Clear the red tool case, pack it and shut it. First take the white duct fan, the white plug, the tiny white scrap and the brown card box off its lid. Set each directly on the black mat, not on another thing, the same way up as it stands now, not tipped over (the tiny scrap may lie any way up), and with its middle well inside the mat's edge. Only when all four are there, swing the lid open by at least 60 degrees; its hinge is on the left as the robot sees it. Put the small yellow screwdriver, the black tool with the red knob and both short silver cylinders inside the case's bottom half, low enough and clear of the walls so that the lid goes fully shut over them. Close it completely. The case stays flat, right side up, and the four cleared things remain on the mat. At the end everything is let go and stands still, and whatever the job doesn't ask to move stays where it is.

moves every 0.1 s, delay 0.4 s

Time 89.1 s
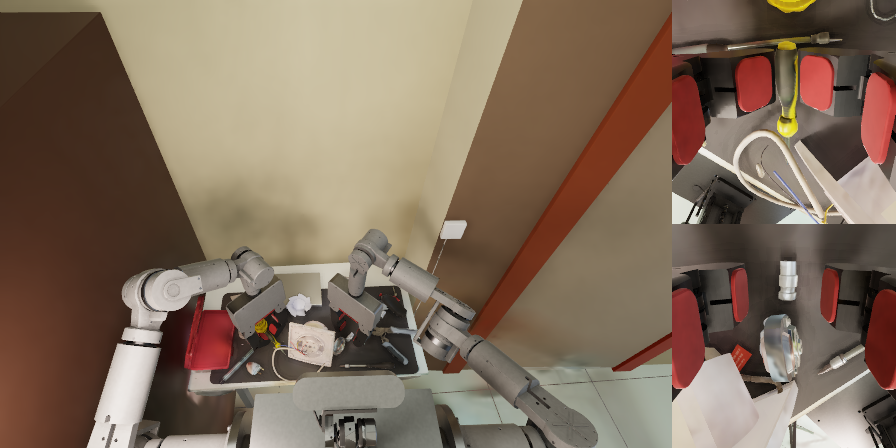C549 R518810387499600501577501436076e579707354 L447812385504600495575500566003e409664343

R500505500500500500495
R500504500500500500493
R500503500500500500496
R501503500500500500493
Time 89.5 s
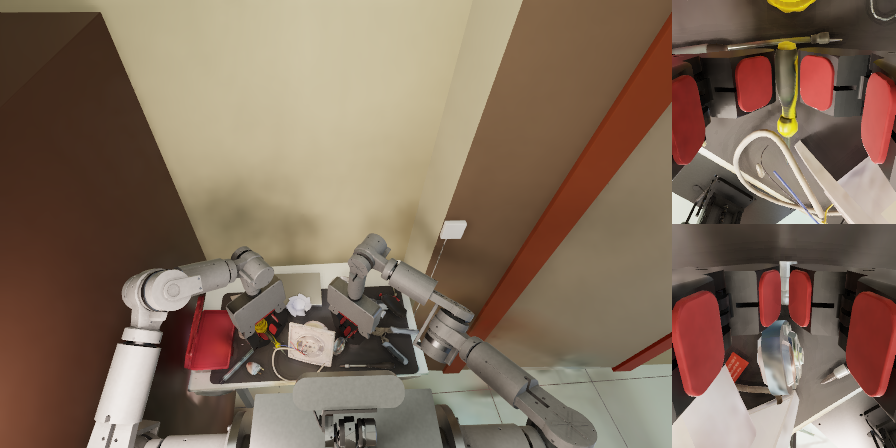C549 R518814387499600501577502436038e579710354 L447812385504600495575500566003e409664343

R500503501500500500496
R500503501
R500503501
R500506500500500500507
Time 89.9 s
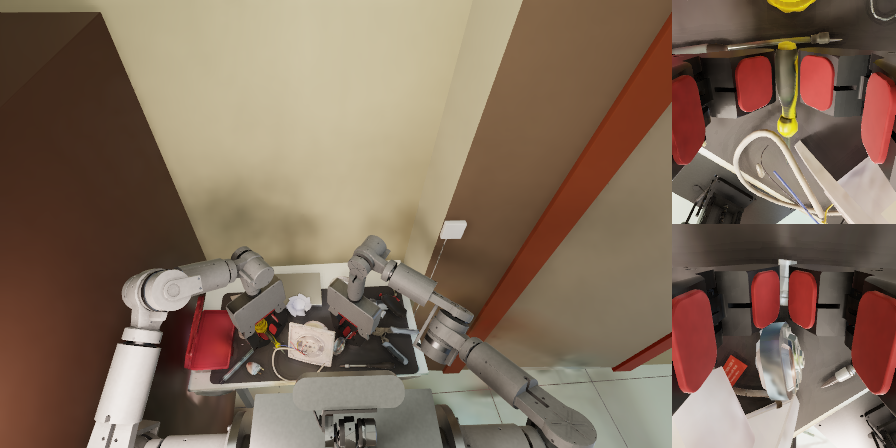C549 R518816387499600501577501436004e579711354 L447812385504600495575500566003e409664343

R501506500500500500507
R500505500
R500505500
R500504500
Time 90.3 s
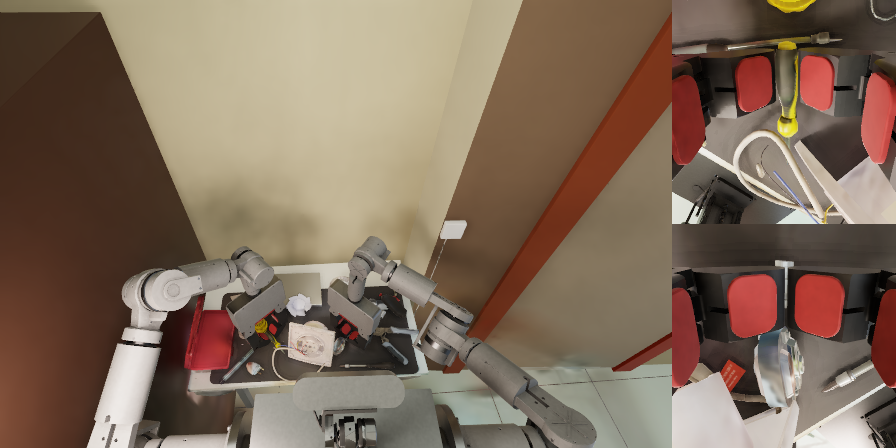C549 R518817387499600500577501436001e579711354 L447812385504600495575500566003e409664343

R500502500
hold
hold
hold
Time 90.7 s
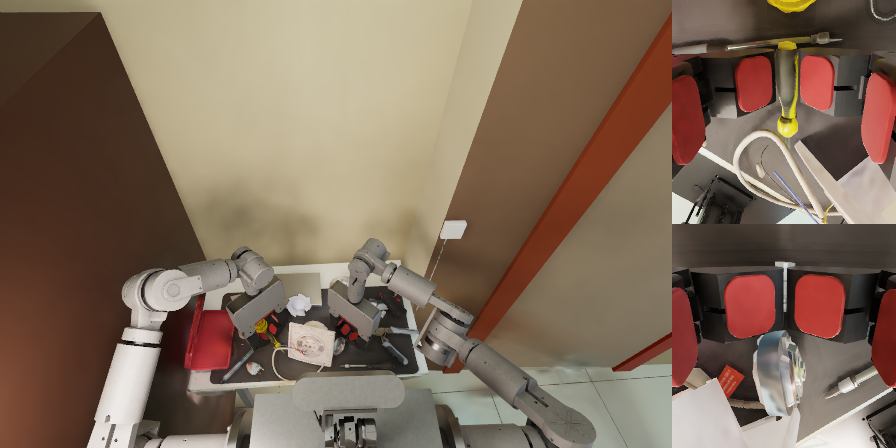C549 R518819387499600501577502436001e579713354 L447812385504600495575500566003e409664343

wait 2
R501486501500500500490
R502472502
R501480501
R499494500
hold
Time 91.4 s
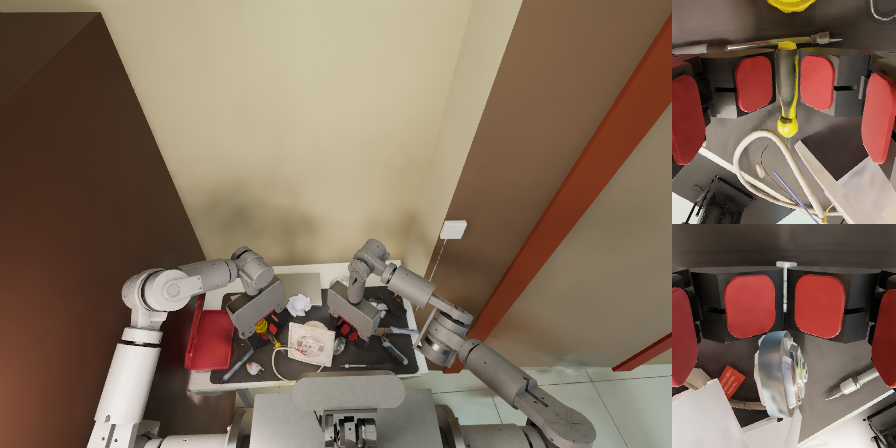C549 R518819387499600500577501436001e579712354 L447812385504600495575500566003e409664343

hold
hold
hold
R500498500500500500534
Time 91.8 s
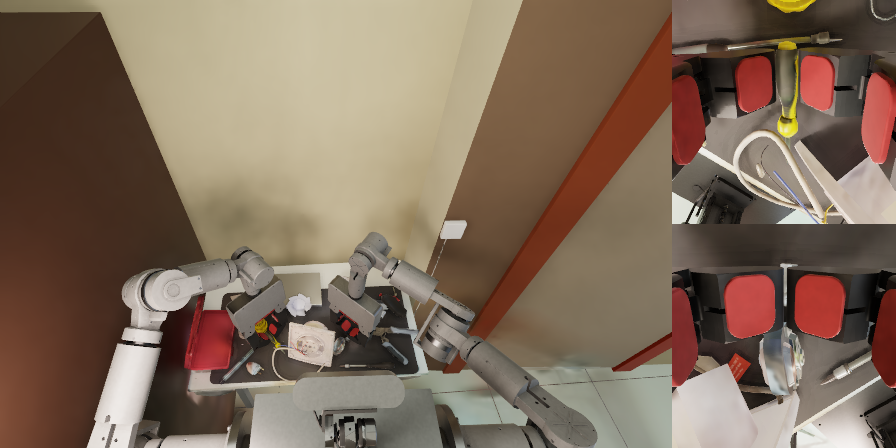C549 R519813388499600501577502436001e580709354 L447812385504600495575500566003e409664343

R500496500500500500534
R500497500500500500532
R500498500
R500501500
R500504501500500500516
R500506500
R500508500
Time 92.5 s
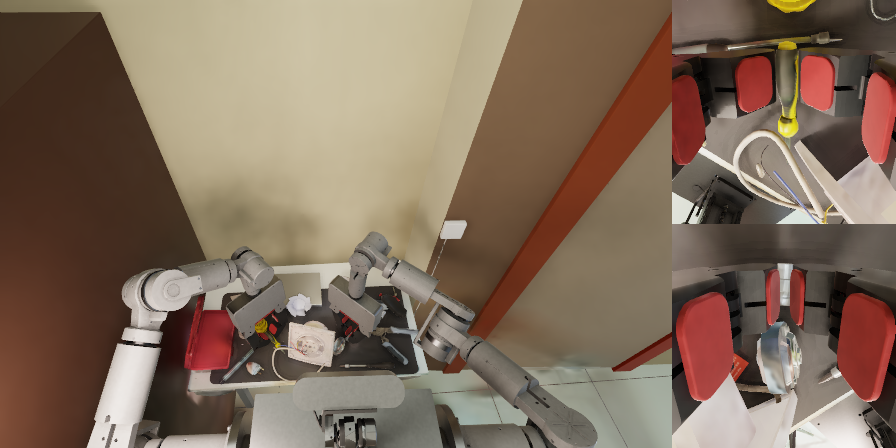C549 R519812388499600501577501436023e580709354 L447812385504600495575500566003e409664343

R500507500500500500516
R500506500
R500504500
R500503501500500500517
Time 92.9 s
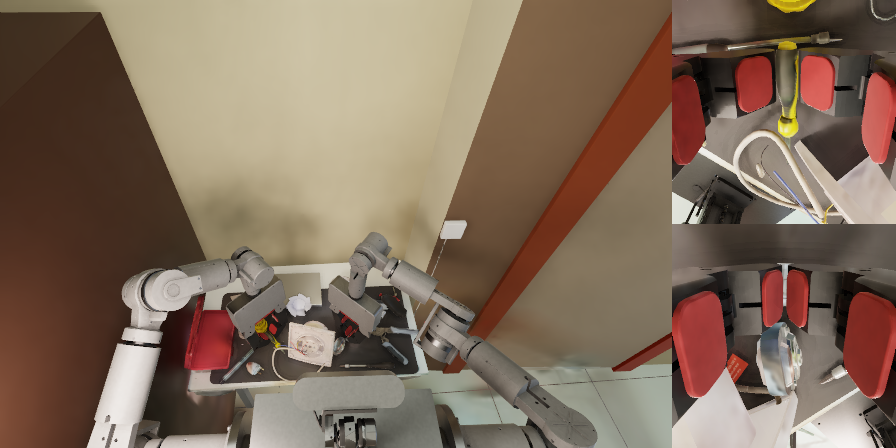C549 R519813388499600500577501436028e579709354 L447812385504600495575500566003e409664343

R501503500
hold
R500500500500500500515
R500501500
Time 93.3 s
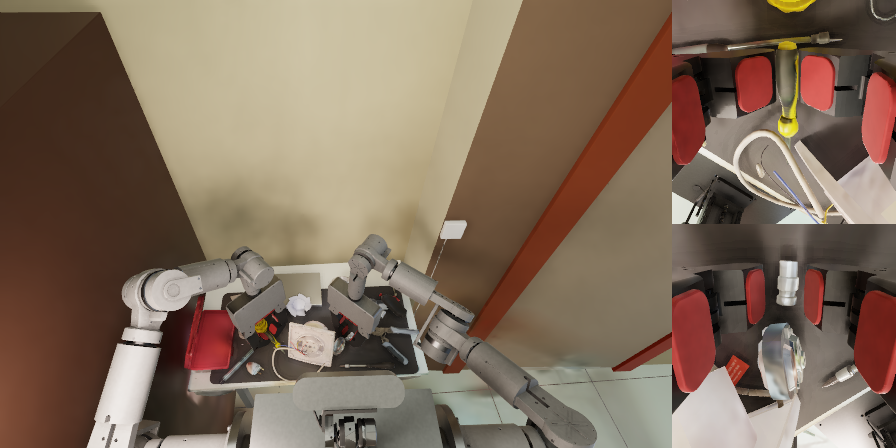C549 R518815388498600501577502436040e579710354 L447812385504600495575500566003e409664343

hold
R500500500500500500514
hold
hold
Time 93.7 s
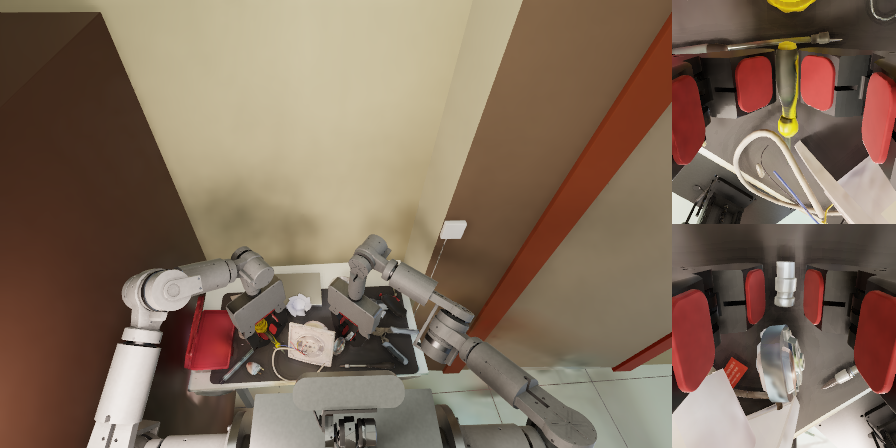C549 R518815388498600500577501436029e579710354 L447812385504600495575500566003e409664343

R500500500500500500507
R500500500500500500519
hold
hold
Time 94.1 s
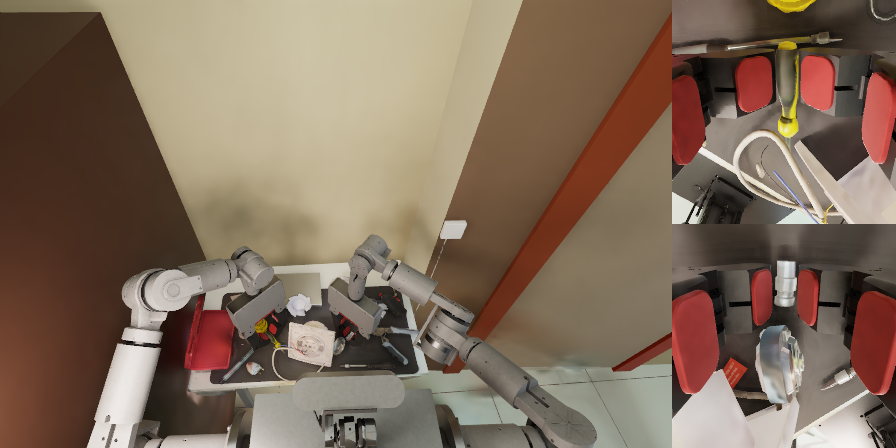C549 R518816388499600500577501436025e579711354 L447812385504600495575500566002e409664343

R500500500500500500513
hold
hold
R500500501500500500509
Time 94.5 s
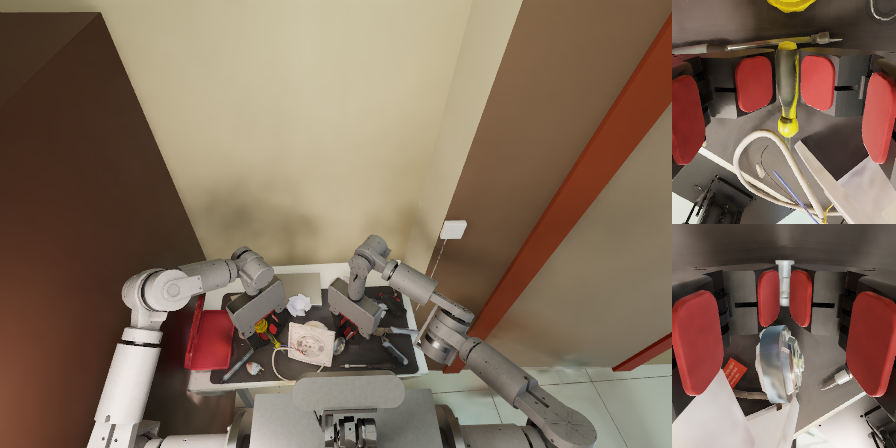C549 R518816388499600500577501436029e579711354 L447812385504600495575500566002e409664343

R500500500500500500517
hold
hold
R499500500500500500519
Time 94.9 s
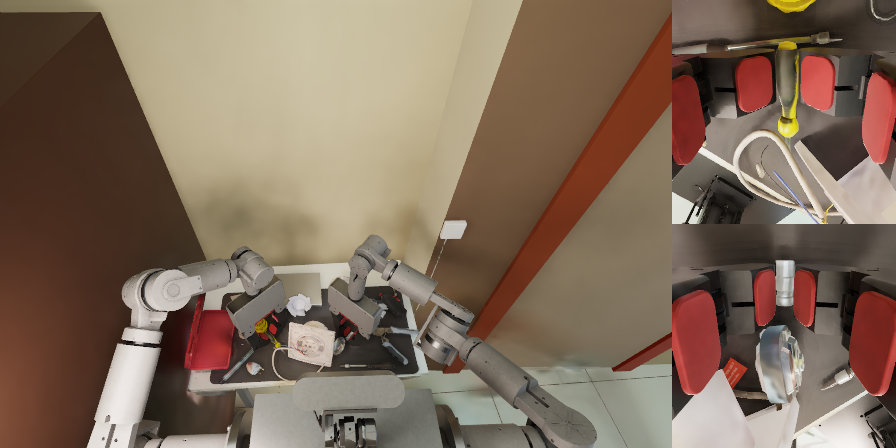C549 R519816388499600500577501436032e579711354 L447812385504600495575500566002e409664343

hold
hold
R500500500500500500511
R500500501500500500511
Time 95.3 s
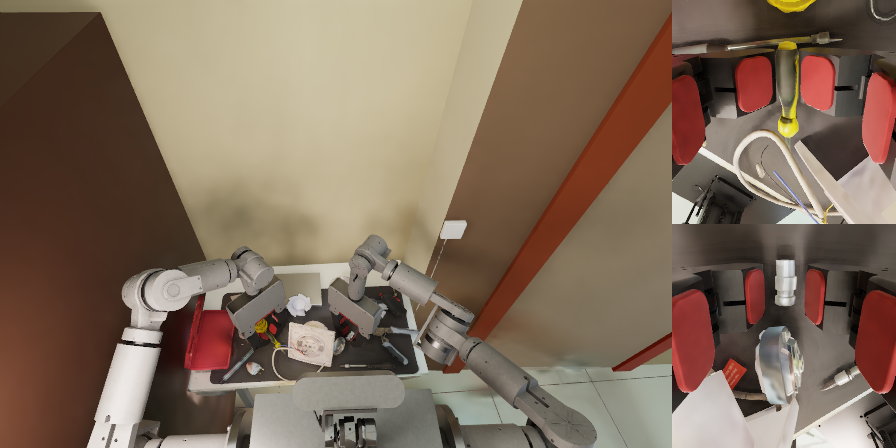C549 R519816388499600500577501436040e579711354 L447812385504600495575500566002e409664343

hold
hold
R500500500500500500514
hold
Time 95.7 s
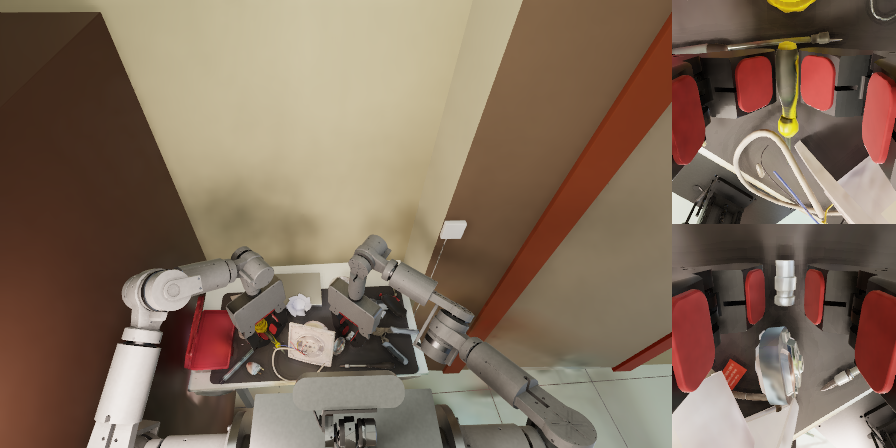C549 R519816388499600500577501436039e579711354 L447812385504600495575500566002e409664343

hold
R500500500500500500510
R500500500500500500510
hold
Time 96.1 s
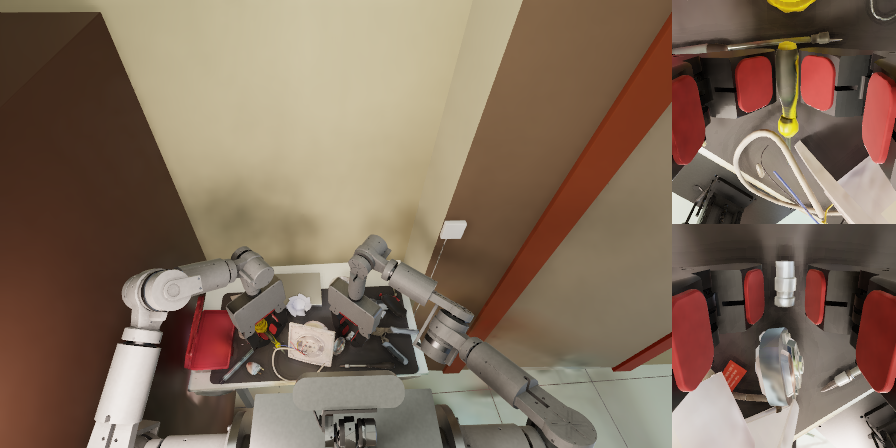C549 R519816388499600500577501436033e579710354 L447812385504600495575500566002e409664343

hold
R500500500500500500513
hold
hold
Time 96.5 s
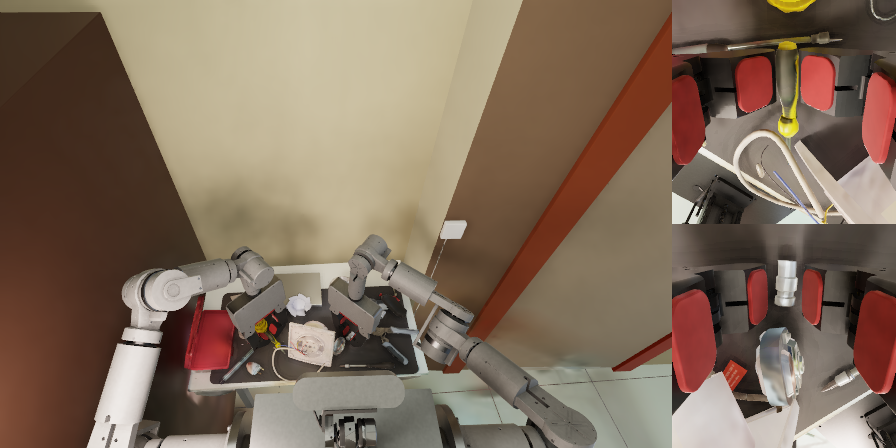C549 R519816388499600500577501436027e579710354 L447812385504600495575500566002e409664343

R500500500500500500511
R500500500500500500509
hold
hold
